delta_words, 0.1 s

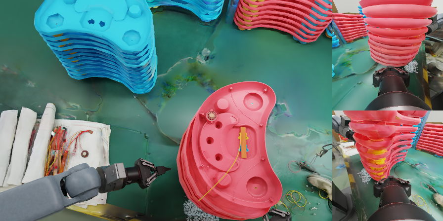R 284 1062 63, -45 59 67, 81 -4 59, 0. L 8 1057 164, 80 57 21, 26 0 -97, 0. Camera 1139, 0 94 33, 100 0 0

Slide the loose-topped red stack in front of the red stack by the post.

R right 3 up 1 away 2 ccw 1 L right 1 up 1 away 9 tipaway 0
